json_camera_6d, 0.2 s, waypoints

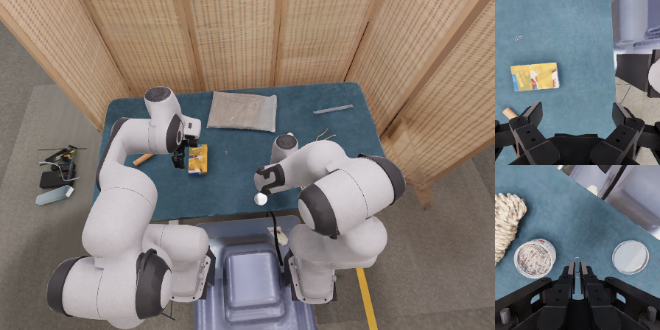R 134 70 1240, 1 45 89, -79 56 -27, 6. L -231 -34 1047, 2 48 88, -3 88 -48, 85. Camera 1217, -1 -45 -89
{"right": {"position": [0.134, 0.070, 1.240], "rotation": [0.618, 0.698, -0.362, -0.786, 0.557, -0.268], "gripper": 0.006}, "left": {"position": [-0.231, -0.034, 1.047], "rotation": [0.999, 0.019, -0.036, -0.033, 0.879, -0.476], "gripper": 0.085}}

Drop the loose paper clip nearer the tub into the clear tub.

{"right": {"position": [0.159, 0.050, 1.245], "rotation": [0.619, 0.697, -0.363, -0.786, 0.557, -0.270], "gripper": 0.000}, "left": {"position": [-0.231, -0.034, 1.047], "rotation": [0.999, 0.019, -0.036, -0.033, 0.879, -0.476], "gripper": 0.085}}
